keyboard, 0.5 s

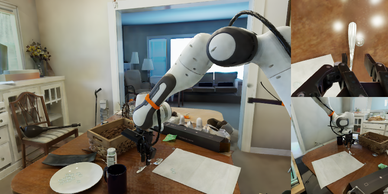R -3 495 825, 1 100 -1, -62 1 79, 32. Camera 533, 0 20 98, 100 1 0

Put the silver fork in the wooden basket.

> f11 s1
